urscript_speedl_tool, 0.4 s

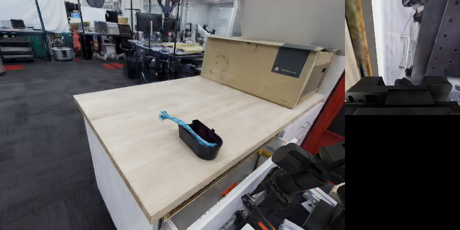R 309 472 342, -26 89 37, 61 45 -65, 33. Camera 393, 4 48 88, 100 -8 0

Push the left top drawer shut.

speedl(in_tool([0.000, -0.032, 0.016, 0.06, -0.01, 0.07]), a=5)
rq_move(138)
